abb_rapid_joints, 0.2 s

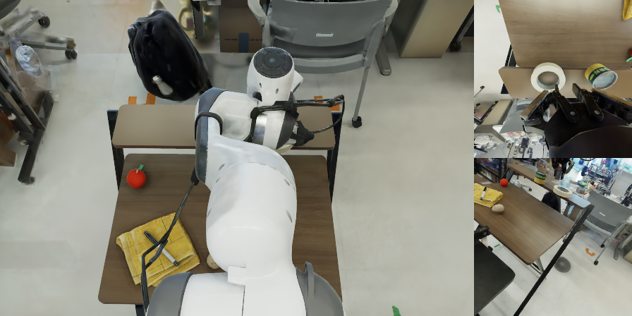R joints 2 53 -6 -68 8 138 -12, 831 -27 214, 27 2 -96, -9 100 -1, 41. Camera 245 2 1034, 51 3 -86, 5 -100 -1
MoveAbsJ [1.8,52.7,-6.0,-68.3,8.2,137.7,-11.8], vmax, fine, tool0;
g_MoveTo 40.8;

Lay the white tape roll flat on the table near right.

MoveAbsJ [1.6,54.6,-5.8,-66.9,8.1,138.1,-11.8], vmax, fine, tool0;
g_MoveTo 39.9;
